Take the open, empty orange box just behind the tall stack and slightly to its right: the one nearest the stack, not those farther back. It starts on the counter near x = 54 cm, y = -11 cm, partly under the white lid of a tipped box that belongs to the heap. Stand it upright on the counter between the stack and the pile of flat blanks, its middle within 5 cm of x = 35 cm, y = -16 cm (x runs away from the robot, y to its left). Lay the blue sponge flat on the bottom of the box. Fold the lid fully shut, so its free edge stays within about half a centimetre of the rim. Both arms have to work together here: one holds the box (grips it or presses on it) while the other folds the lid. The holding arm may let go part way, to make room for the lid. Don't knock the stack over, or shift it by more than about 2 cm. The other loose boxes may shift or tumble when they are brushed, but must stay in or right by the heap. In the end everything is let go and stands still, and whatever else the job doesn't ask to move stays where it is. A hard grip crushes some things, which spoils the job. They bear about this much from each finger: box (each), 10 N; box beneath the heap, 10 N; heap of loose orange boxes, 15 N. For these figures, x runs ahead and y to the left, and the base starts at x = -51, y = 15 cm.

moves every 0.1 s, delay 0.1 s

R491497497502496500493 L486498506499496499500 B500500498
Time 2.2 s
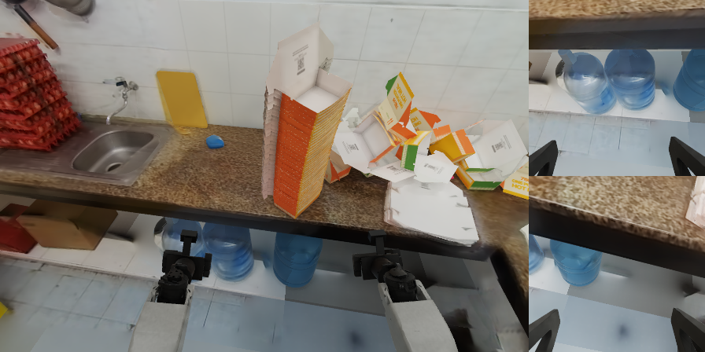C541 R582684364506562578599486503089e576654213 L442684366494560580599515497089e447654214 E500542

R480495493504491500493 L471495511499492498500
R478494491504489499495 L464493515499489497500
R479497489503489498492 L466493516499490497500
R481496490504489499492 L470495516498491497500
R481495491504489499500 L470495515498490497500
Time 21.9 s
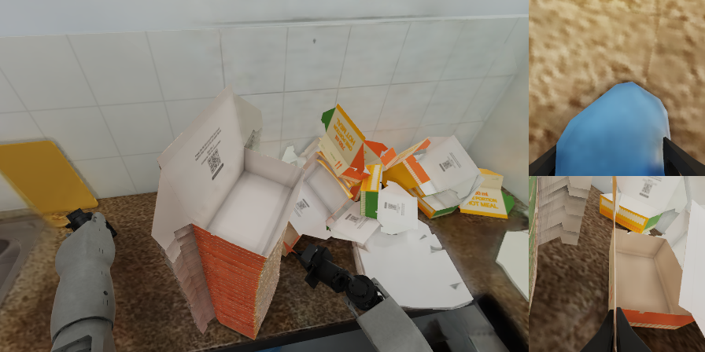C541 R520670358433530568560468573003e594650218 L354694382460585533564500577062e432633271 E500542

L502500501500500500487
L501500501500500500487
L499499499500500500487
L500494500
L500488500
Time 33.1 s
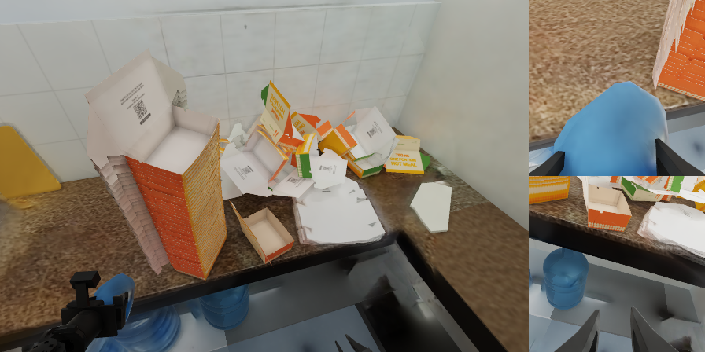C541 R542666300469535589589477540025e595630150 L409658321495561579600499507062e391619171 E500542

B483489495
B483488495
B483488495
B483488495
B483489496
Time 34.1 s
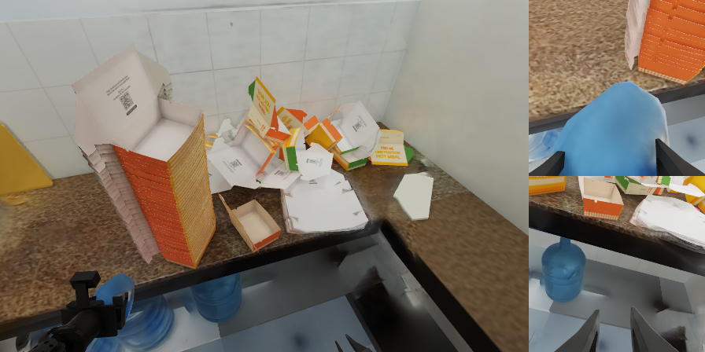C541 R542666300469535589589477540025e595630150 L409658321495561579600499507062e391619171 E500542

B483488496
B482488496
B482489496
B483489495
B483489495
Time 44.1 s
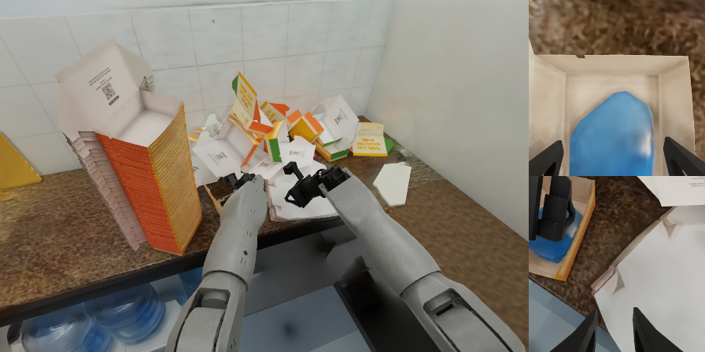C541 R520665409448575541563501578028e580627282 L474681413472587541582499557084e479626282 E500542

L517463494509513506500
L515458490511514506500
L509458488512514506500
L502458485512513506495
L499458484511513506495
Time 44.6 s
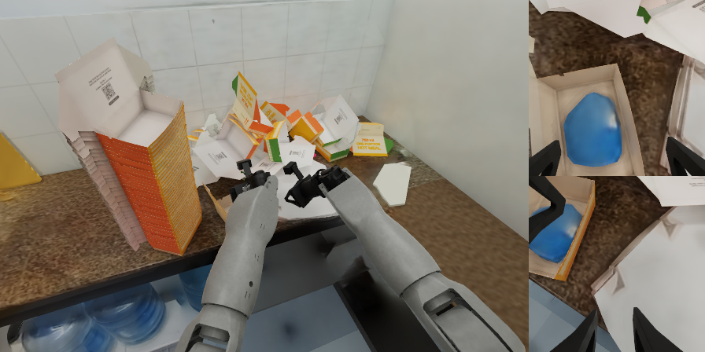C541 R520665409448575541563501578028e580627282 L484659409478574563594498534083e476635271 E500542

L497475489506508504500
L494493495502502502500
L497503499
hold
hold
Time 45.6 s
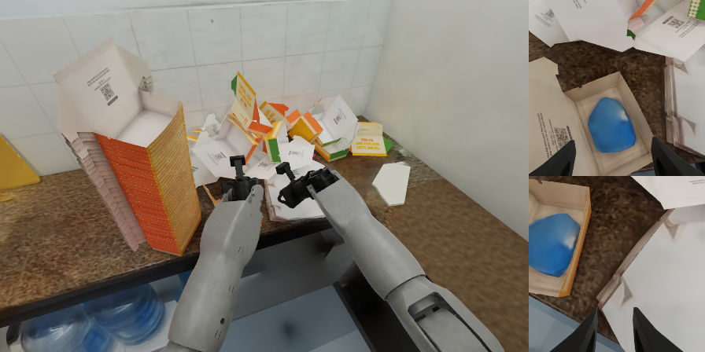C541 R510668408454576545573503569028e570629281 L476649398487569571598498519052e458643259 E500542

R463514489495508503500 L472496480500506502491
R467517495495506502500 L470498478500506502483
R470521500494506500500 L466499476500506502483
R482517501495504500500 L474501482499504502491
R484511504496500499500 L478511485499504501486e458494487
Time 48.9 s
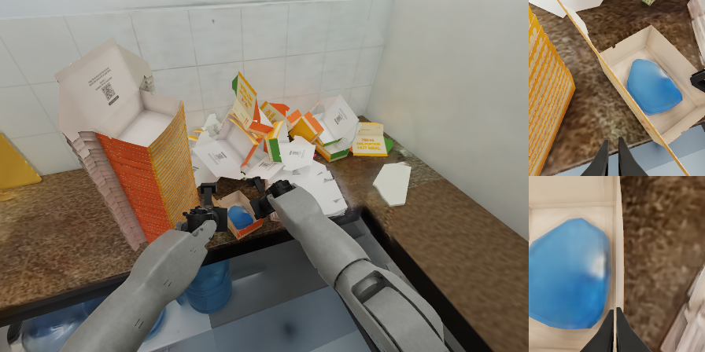C541 R491685409461584538580511559002e550621288 L459661385495571570600501505008e414637251 E500542

L526489513
L528492514
L524497514e512496519
L521500514e510495518
Re507498503 L520501514
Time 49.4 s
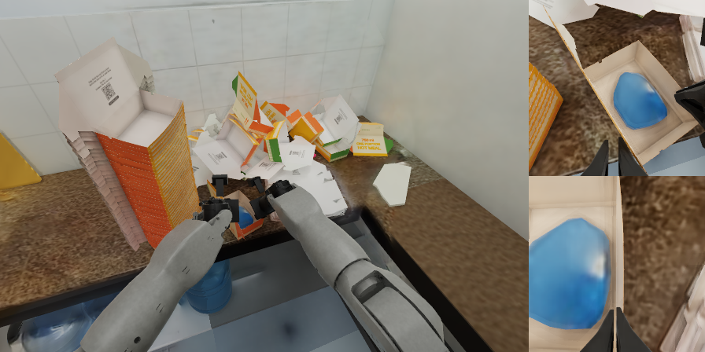C541 R492685409461584538580511559002e550621288 L469659391495571570600501506008e421637258 E500542

Re508498504 L520502514
R503499501 L521505513
R503499502 L523507512
R498500499495500507509 L519507509
R495499497490500514509 L514505506
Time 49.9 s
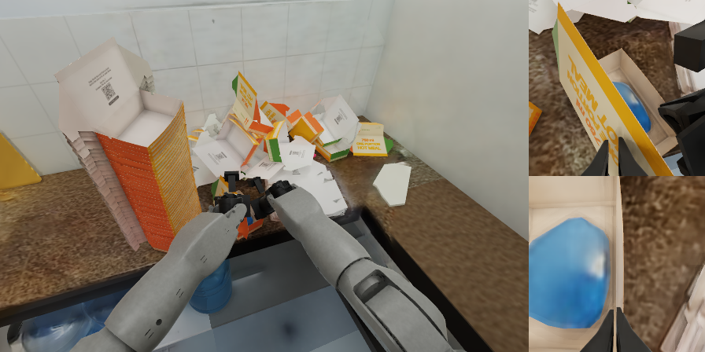C541 R491685408460584537580513558004e551620289 L475661397495571570600501507008e426636264 E500542

R499497500488501516506 L512506505
R501497503489501515500 L512508506
R501498503489500515500 L513508506
R501498503489500515500 L513507505
R507488500498503511508 L511506504
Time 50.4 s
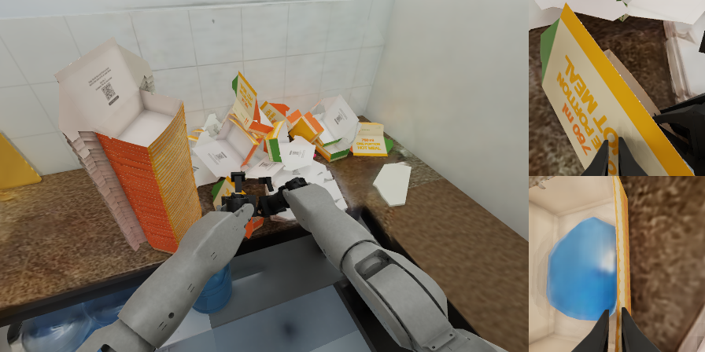C541 R492685408437575520572546552010e552615294 L479664400495571570600501507008e430636266 E500542

R514478497506506506507 L510505503
R524478492509506507505e553551463 L510507503
R544494488507507506500e556546463 L511508504
R553500491506507504500e551534470 L511509504
R548500499504505501500 L511512504
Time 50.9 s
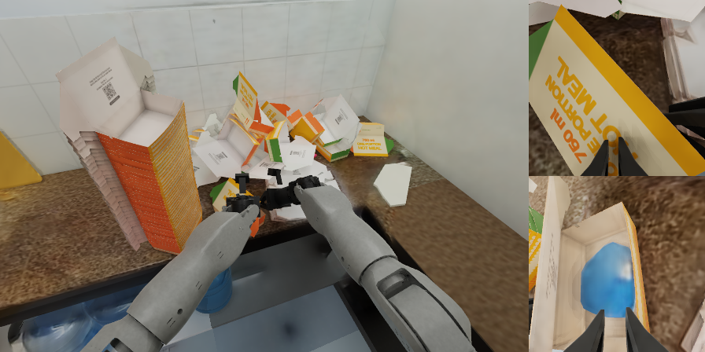C541 R498674408429563531568552552017e562622289 L482668402495571570600500507008e433636268 E500542

R535498504503502499500 L512514504
R522489508504501499500 L511514503
R515486507504500500500 L510512502
R511494504 L508507501
R507498501 L507508501
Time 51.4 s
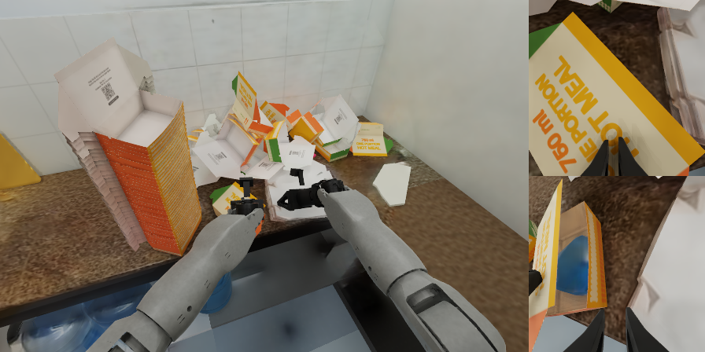C541 R513673409431562537570548552017e574626284 L484673404495571570600500507008e436636270 E500542

R507499501500501499500 L507510501
R506499501501501498500 L507512500
R504499501e511497502 L506510499
R504500501e512496503 L506509499
R507500501 L506508500
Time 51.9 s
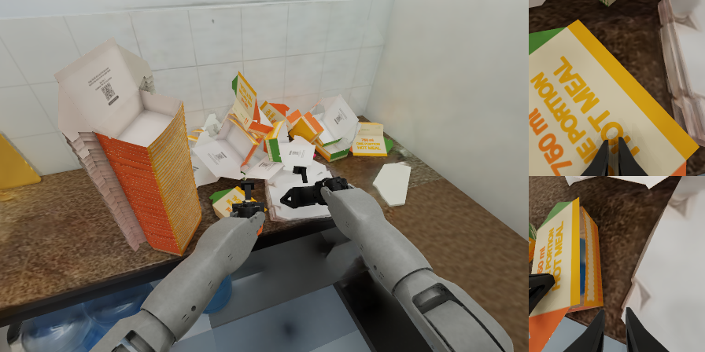C541 R515672409431562537571547553017e577626284 L485678405495571570600500507008e438636270 E500542

R507499502501500498500 L506508500
R505499502 L506507499e509504498
R503499501 L506504499e508504497
L507503498
L505503498
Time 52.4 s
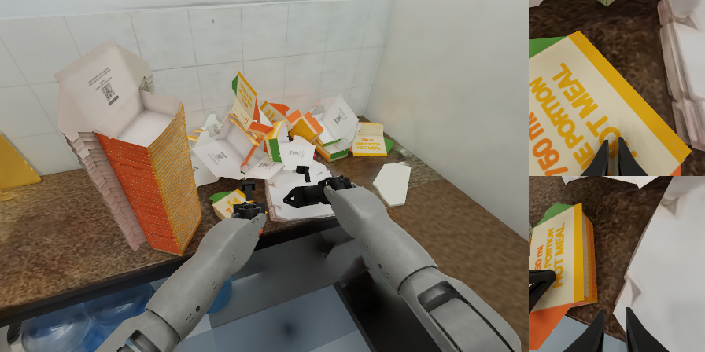C541 R518671411432563538572546552017e579625285 L486679406495570571600500507008e439636270 E500542

L504503498
L504502498
L504501498
L502501499
L502501499
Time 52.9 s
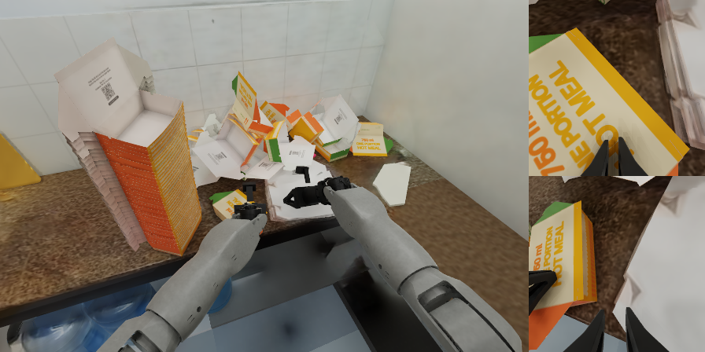C541 R518671410433563538572545553017e579625285 L487680405495570571600500507008e440636269 E500542

L502501499
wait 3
L500482493500500500505
L499464485500500500505
L499458474500501499516
L493460470501500500514
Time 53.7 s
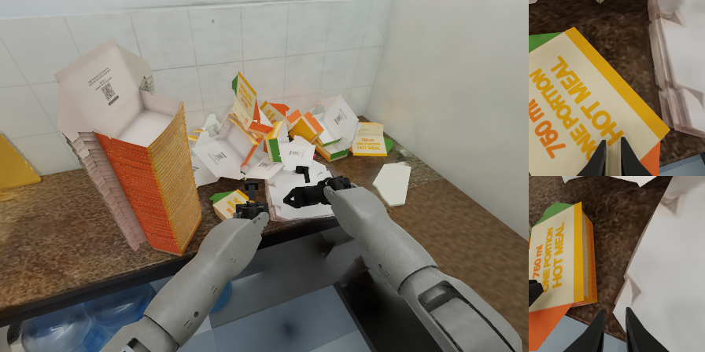C541 R518671410432563538572545553017e579625285 L489670399497572570600499505018e438638265 E500542

L490465466501499501521
L494469463500500501515e496514471
L497482477500500500508e501510481
L500495491
hold
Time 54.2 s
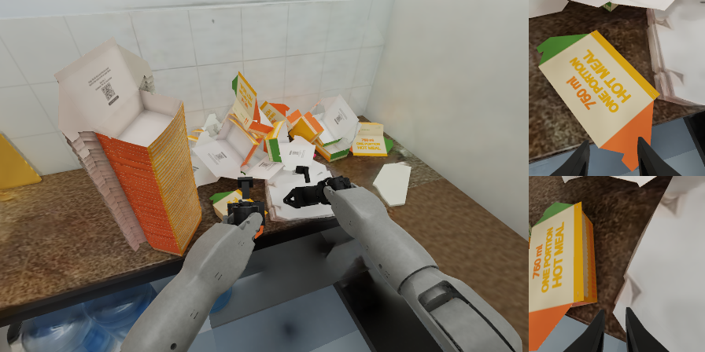C541 R518671410433563538572545553017e579625285 L486658386496572570600500506038e435643256 E500542

L499498502
L499497502
L498498502
L499498502
L499499501
L499499501
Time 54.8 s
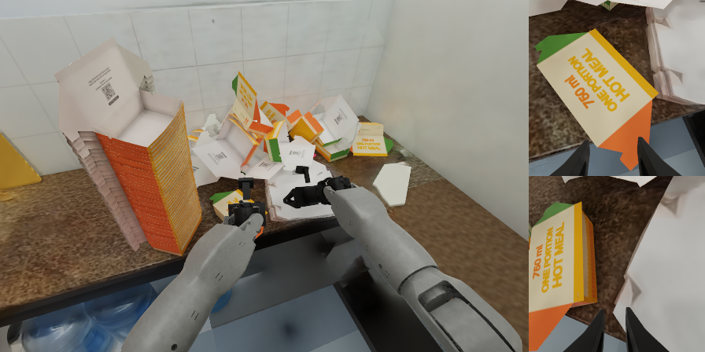C541 R518671410432563538572545553017e579625285 L486658386496572570600499506038e435643256 E500542

hold
hold
hold
hold
hold
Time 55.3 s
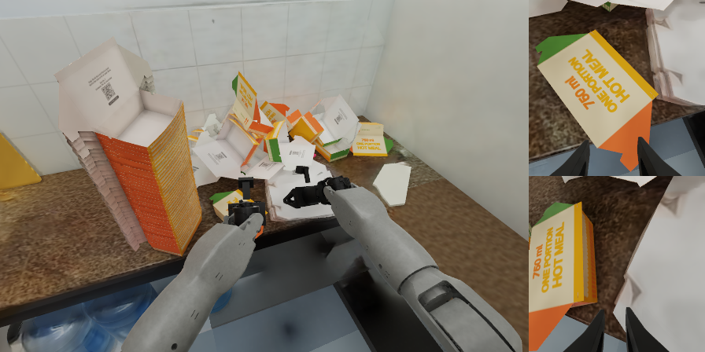C541 R518671410432563538572545553017e579625285 L486658386496571570600499506038e435643256 E500542

hold
hold
hold
hold
hold
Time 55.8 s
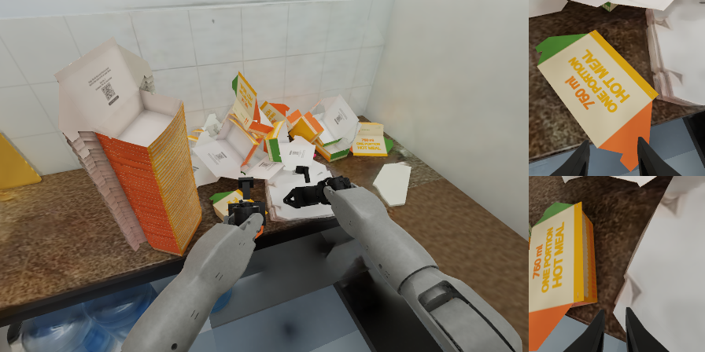C541 R518671410432563538572545553017e579625285 L486658386496571570600499506038e435643256 E500542

done
